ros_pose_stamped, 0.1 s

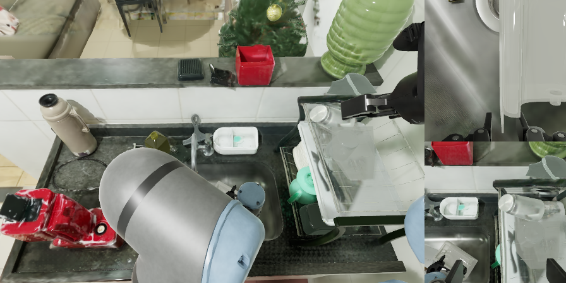R 373 -339 547, 49 -2 -87, -1 -100 2, 88. L 314 -170 -40, -2 -6 -100, 84 -54 1, 30. Camera 83 -30 901, 55 -2 -84, -3 -100 1
right_pose: {position: {x: 0.3733, y: -0.3388, z: 0.5466}, orientation: {x: 0.968, y: 0.000, z: 0.251, w: 0.010}}
right_gripper: {position: 0.0876}
left_pose: {position: {x: 0.3138, y: -0.1701, z: -0.0396}, orientation: {x: 0.877, y: 0.480, z: -0.024, w: 0.020}}
left_gripper: {position: 0.0300}

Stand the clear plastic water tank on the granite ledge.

left_pose: {position: {x: 0.3136, y: -0.1709, z: -0.0456}, orientation: {x: 0.877, y: 0.480, z: -0.025, w: 0.019}}
left_gripper: {position: 0.0302}
